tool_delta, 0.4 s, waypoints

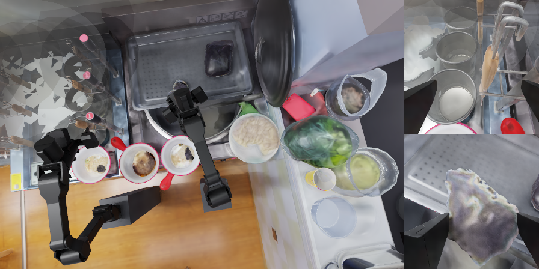R -84 925 304, -23 74 63, 83 -19 53, 66. L -491 865 151, -15 64 75, 98 0 19, 85. Camera 1146, 0 99 16, 100 0 0

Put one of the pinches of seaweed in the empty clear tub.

R474561360465515512501 L500500500500500500500
